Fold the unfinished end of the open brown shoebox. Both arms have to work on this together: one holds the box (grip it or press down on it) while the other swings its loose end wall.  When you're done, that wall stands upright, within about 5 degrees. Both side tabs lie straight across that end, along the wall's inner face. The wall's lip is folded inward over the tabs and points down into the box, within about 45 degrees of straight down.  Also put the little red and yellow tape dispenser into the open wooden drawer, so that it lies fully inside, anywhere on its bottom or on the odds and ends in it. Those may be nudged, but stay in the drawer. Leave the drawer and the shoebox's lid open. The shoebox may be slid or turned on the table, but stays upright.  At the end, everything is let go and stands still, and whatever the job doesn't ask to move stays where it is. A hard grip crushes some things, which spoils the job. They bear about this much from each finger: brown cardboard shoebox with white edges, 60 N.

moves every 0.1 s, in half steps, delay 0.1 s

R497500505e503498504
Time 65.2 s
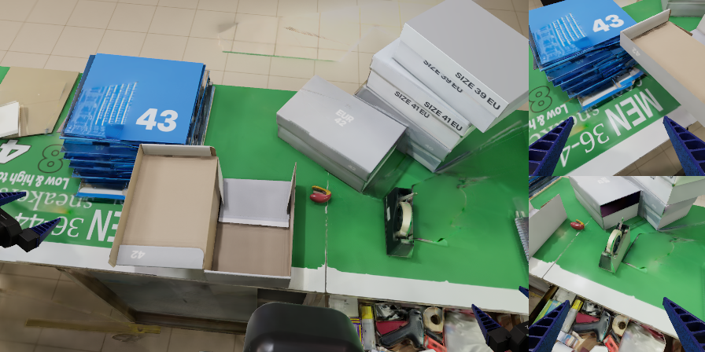C561 R614698295475557579595499531104e607677186 L387699343545557569582502443103e383682243

R487500517500494498500e512494512
R473500533499486496500e525488526
R459500548499480496500e535482541
R443502558497476494500e544478553
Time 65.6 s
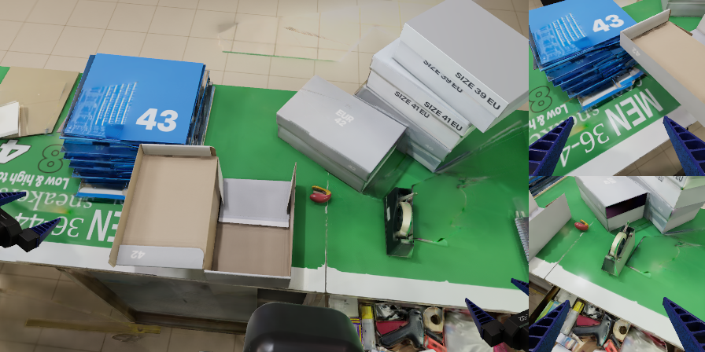C561 R609697301470558576592497539104e611675191 L387699343545557569582502443103e383682243

R428504565497470494500e548474569
R410506568499466492500e548472581
R396510569497464494500e544470592
R379516563497460494500e540468605
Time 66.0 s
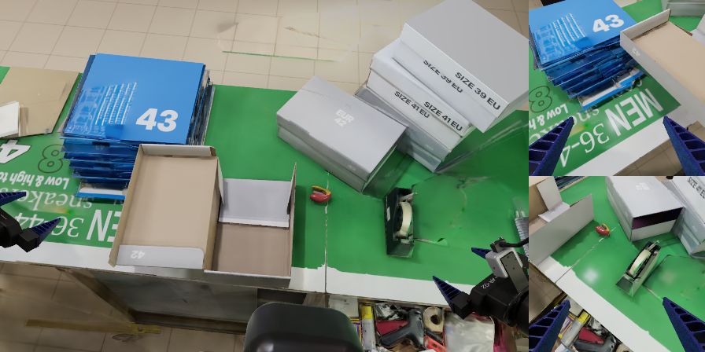C561 R595699313458560568583495556104e619670204 L387699343545557569582502443103e383682243

R367518555497458494500e531470612
R357524543497456494500e523472620
R349526532497454494500e511474624
R347530516495456497500e499478626
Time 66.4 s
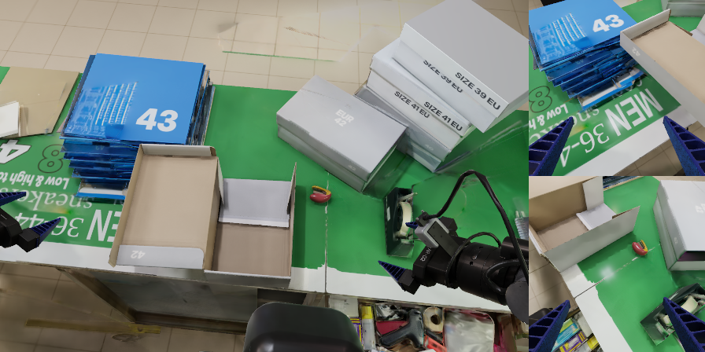C561 R562704325440564548558493581104e625664231 L387699343545557569582502443103e383682243

R348532500495456497500e488482622
R353534485495458497500e479486615
R361532473496460499500e472490606
R374532465494464501500e466494595
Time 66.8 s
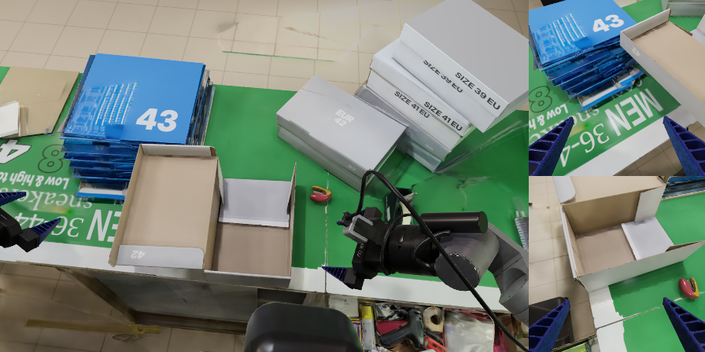C561 R532711323430567526531496595104e622660255 L387699343545557569582502443103e383682243

R390530460494468501500e464496583
R407526457496472501500e465498569
R426520460496478501500e469500554
R446516469498484498500e475500541
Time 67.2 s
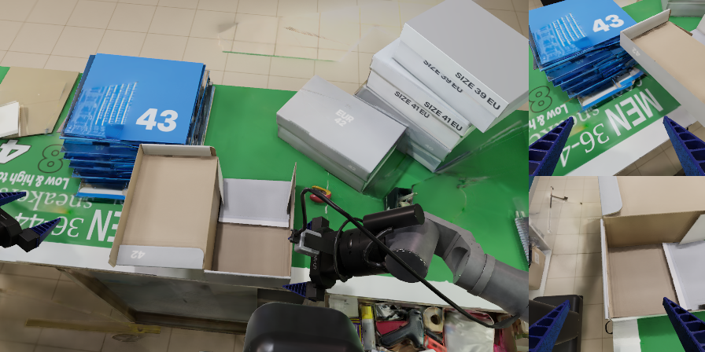C561 R512716315426567508511500599104e616660269 L387699343545557569582502443103e383682243

R469508483500490500500e484500523
R486500492e493500509
hold
hold
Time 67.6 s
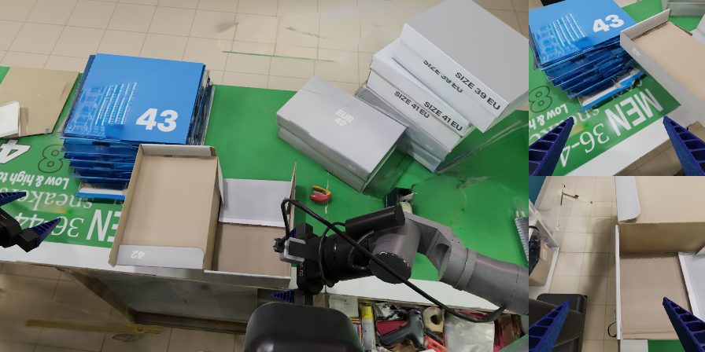C561 R508717313426567506507499600104e613660273 L387699343545557569582502443103e383682243

hold
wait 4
L531502501498498500487
L559504502494494503487
L575504499495496505493
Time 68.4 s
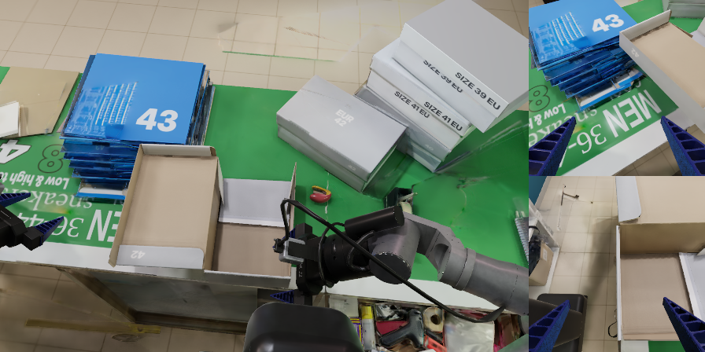C561 R508717313426567505507499600104e613660273 L393699344543559569584501446092e383682241

L548502498
L546502498496498503487
L559504502494494503487
L575504501495496505493
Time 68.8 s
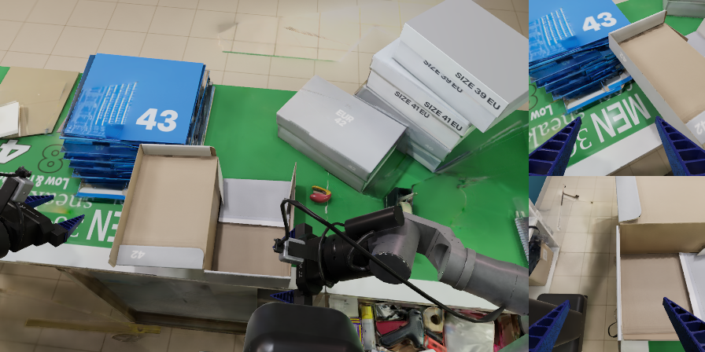C561 R508717313426567505507499600104e613660273 L404700344540561568586501449079e383681239

L549504500
L551504499496500503487
L561504502494494503487
L575504501495496505493
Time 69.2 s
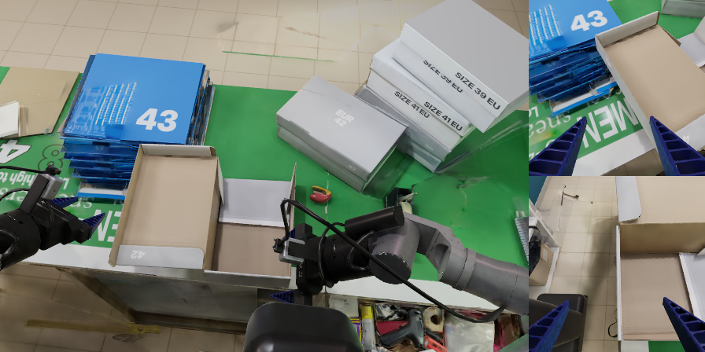C561 R508717313426567505507499600104e613660273 L416701344536565567588500453067e384679239

L549504500
L548506498496498503487
L561508500494494503487
L577508499495498505493
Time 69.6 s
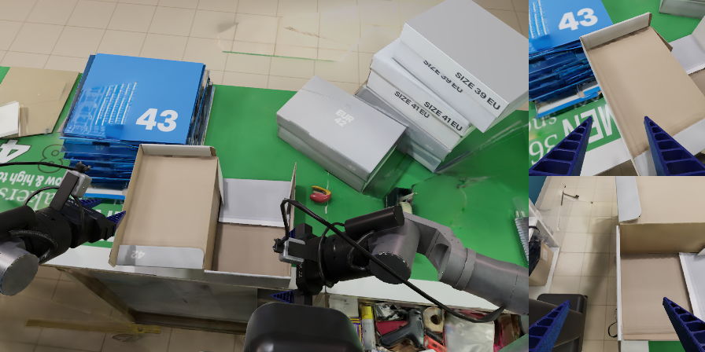C561 R508717313426567505507499600104e613660273 L426702344533567566590500456057e384676242

L547506500
L547508500496498503489
L559510500494492501489
L577512497494496503494
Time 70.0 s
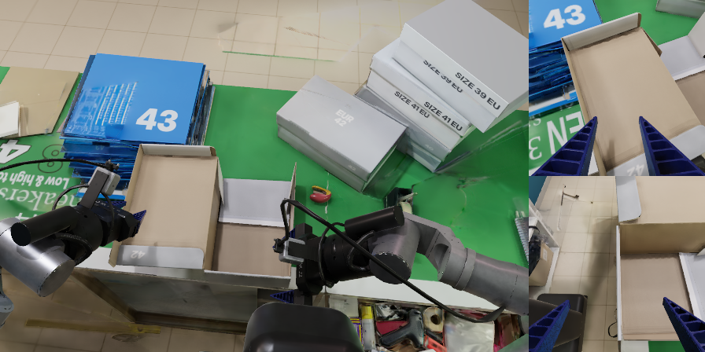C561 R508717313426567505507499600104e613660273 L439704344529570565592499460044e385671249

L546508498
L546510498496498503489
L559514502494492503489
L575518497493494505494
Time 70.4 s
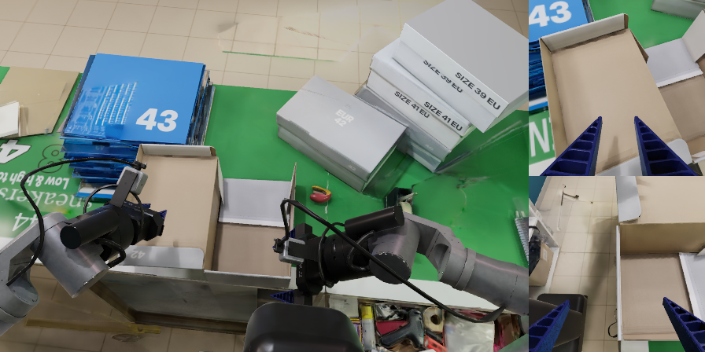C561 R508717313426567505507499600104e613660273 L451706345526573564593499464033e387666257

L544510497496496503500
L544510498496498503489
L559514500494492503489
L573516498495494505494
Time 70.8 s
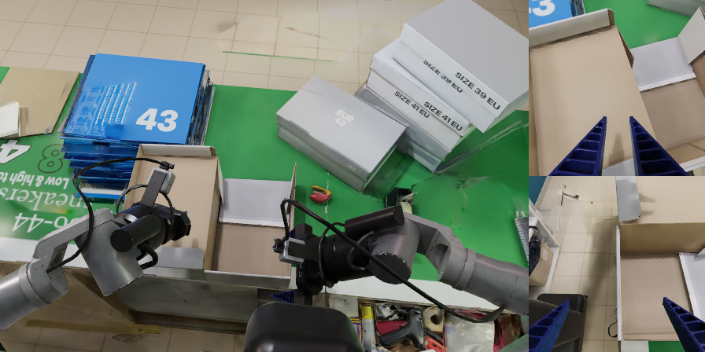C561 R508717313426567505507499600104e613660273 L462709344521576562595499469023e392660269

L544510498
L544510498496498503489
L559514500494492501489
L565514501494494503493
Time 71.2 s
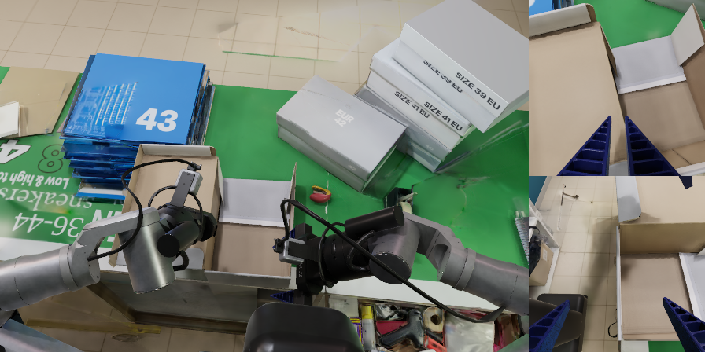C561 R508717313426567505507499600104e613660273 L474712344517578560596499473012e401655280

L541510501
L533508501496496503489
L533508501496494501489
L535508500498496500500
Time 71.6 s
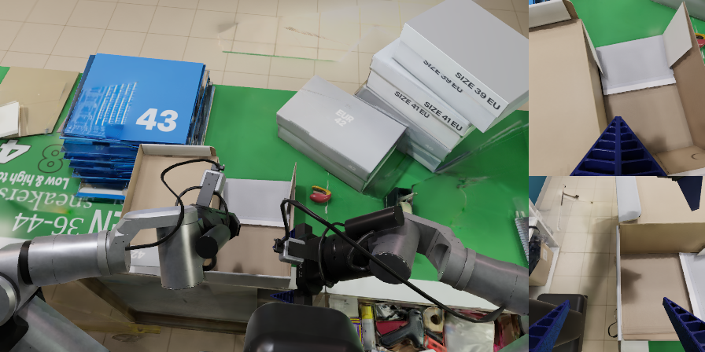C561 R508717313426567505507499600104e613660273 L483714344515580558597500476000e410651288

L525506502498496502500
L521504503
L516504501498498500500
L512504500
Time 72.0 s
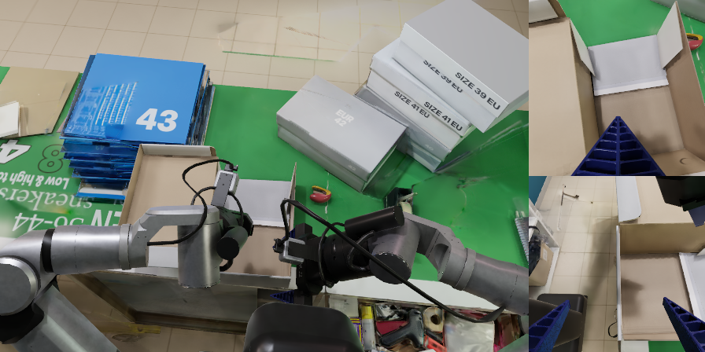C561 R508717313426567505507499600104e613660273 L487715344513581557597500478000e415649292

L510502500
L510502500498498500500
L511504502
L511504502498496500500
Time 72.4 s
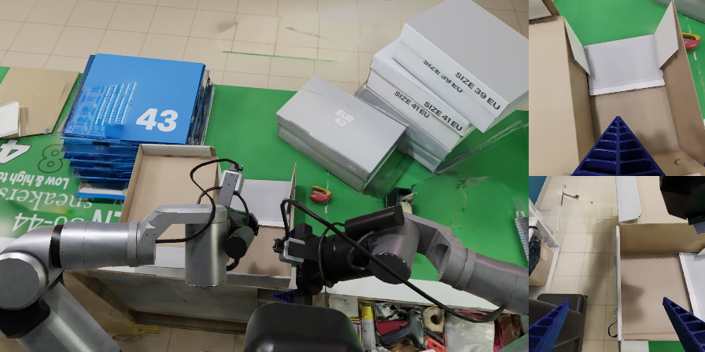C561 R508717313426567505507499600104e613660273 L489716344513581557598500478000e418649294

L504502501
hold
hold
hold
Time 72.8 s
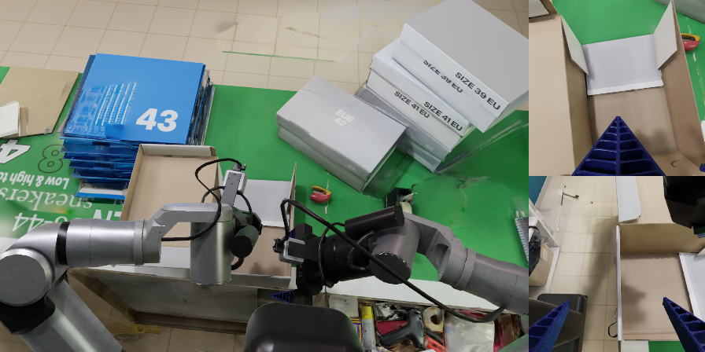C561 R508717313426567505507499600104e613660274 L490716344512582556598500480000e419649295

R500506500500500500490 L500512502
R500510502498500500490 L501524506502502502500
R502512502498500498494 L503532504
R503512504 L502532502
R501512504 L503532504
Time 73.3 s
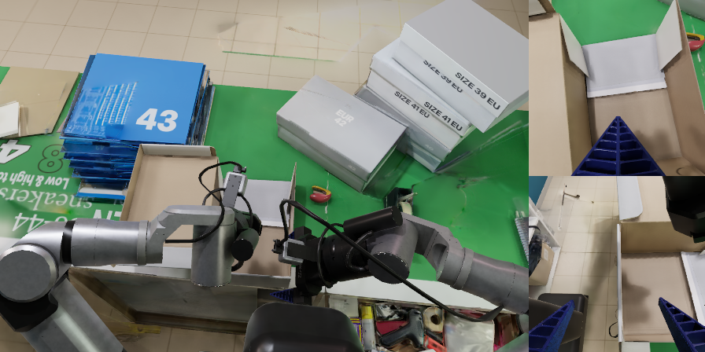C561 R508719313426567504506500600094e613660274 L491721346512581557598501479000e420650296

R501512504 L501532504
R502510502 L500528502500502500500
R502512502500500500487 L503528504
R502514502500500500487 L503530504
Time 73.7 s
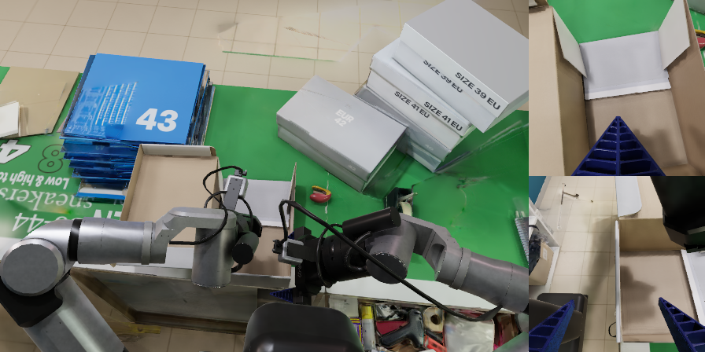C561 R508721313426567505507500600088e613661275 L491726347512581558598500479000e420652298

R502514500500500500493 L503532504500502500500
R500514500 L503532504
R500514500 L502532502
R502514500 L502532502500502500500
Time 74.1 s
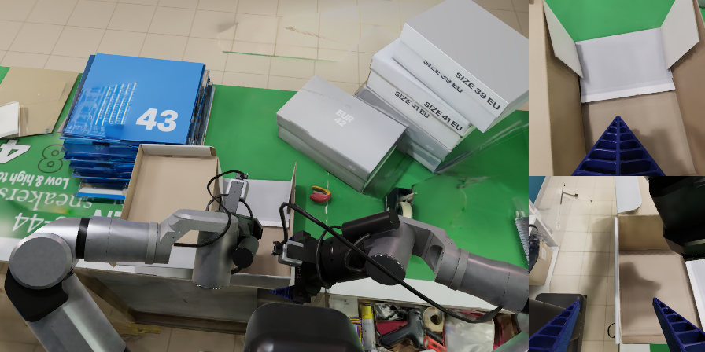C561 R508723313426567505507500600082e613662275 L491732349512580558598501478000e421654300

R502512500 L502528502
R500514502498502500485 L500528502
R500514502500502500485 L503530504502502500500
R502516500500500498492 L503532504
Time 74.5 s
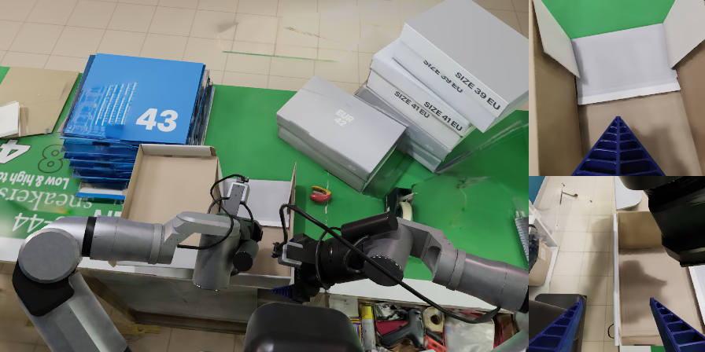C561 R508726314426567506507500600068e613663276 L491737350513579560598501478000e422656302

R502514500 L502534500
R502514502 L502532502
R502512502 L502528502
R502514502500500500485 L503524504
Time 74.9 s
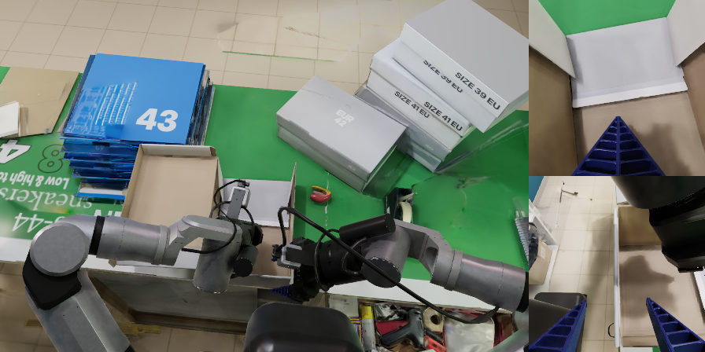C561 R508728314426567505507500600067e613663276 L492742351513579559597501477000e423658304

R500514500500500500485 L501522506502502500500
R500514500498500500492 L501524504
R502512500 L502524500
R502512502 L504520499
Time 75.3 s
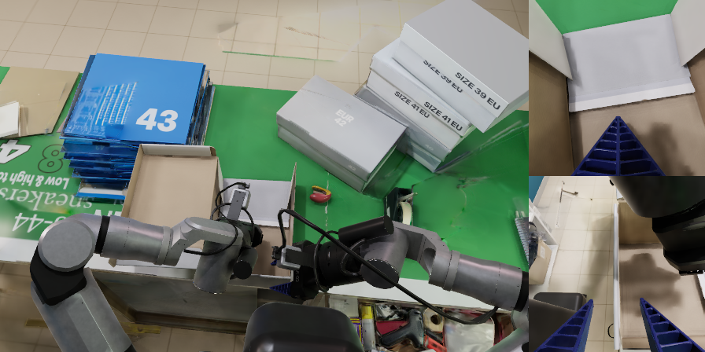C561 R507730313426567504506501600053e613664277 L492747352514579560597501476000e424661306

R503510504 L502518502
R502508502 L500514500
R502508502500502500487 L500512500
R500508502500500500487 L502512502
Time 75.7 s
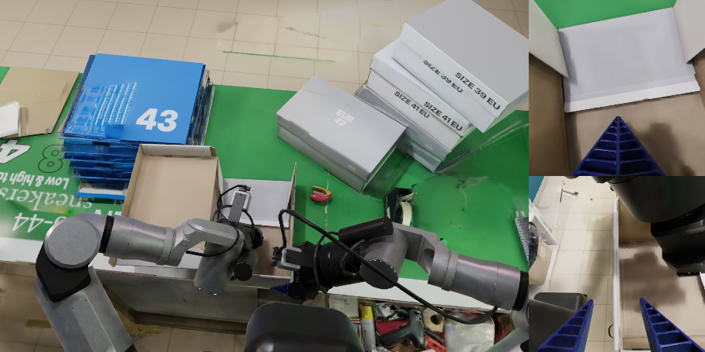C561 R508732314426567505507500600047e613665277 L492749352514579560597501476000e425663307

R502508500500500498493 L502512502
R502508502 L502512502
R502506502 L502512502
R500506500 L502512500
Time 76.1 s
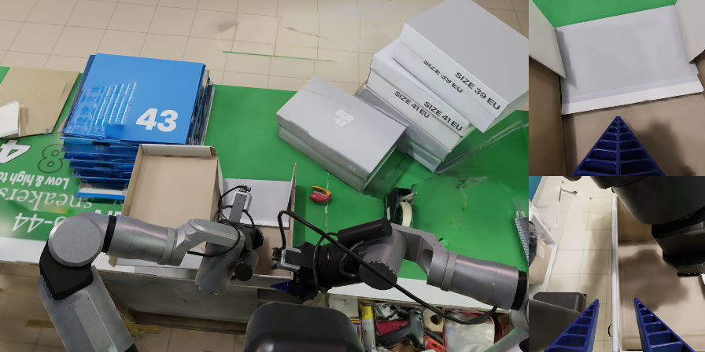C561 R508733314426567505507500600041e613665278 L492751353514579560597501476000e425664307

R500508500 L500510500500502500500
R502508500 L500508500
R502506500500500500489 L500510500
R500506500500500500489 L502510500
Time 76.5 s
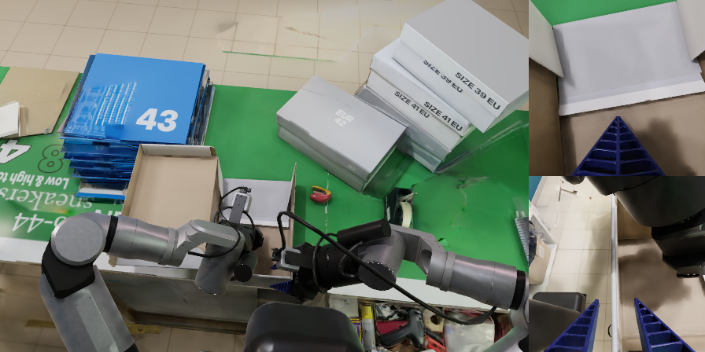C561 R508734314426567505507500600036e613665278 L492753353514579560597501476000e425665308

R502506500500500500494 L502512500
R502508500 L502510502
R502508500 L500510502
R502506500 L500510502
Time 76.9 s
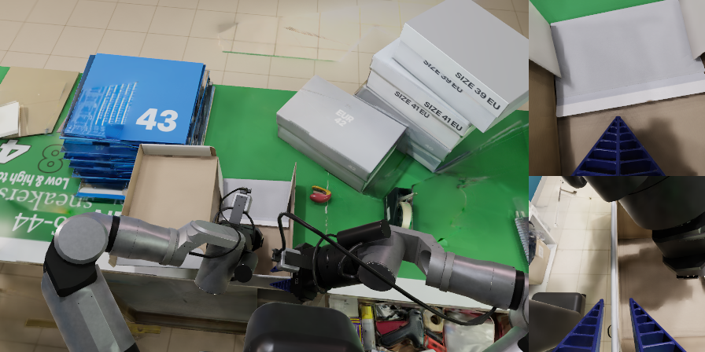C561 R508735314426567505507500600030e613666278 L492755354514579560597501476000e426666308

L502508500
L502504498
hold
hold
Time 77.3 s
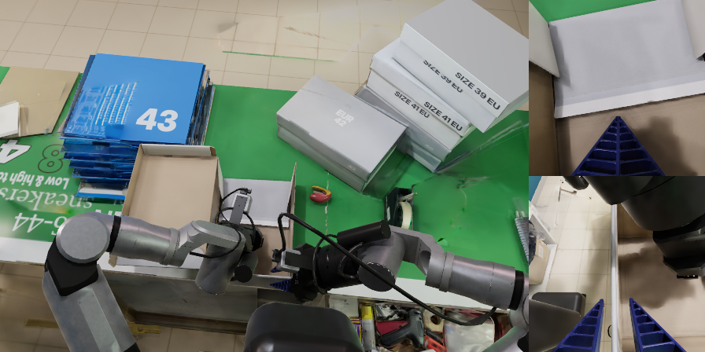C561 R508735314426567505507500600030e613666278 L492756354514579560597501476000e426666309

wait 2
L502506500
L502510500
L502512498500500498500
L502510500
L502512500
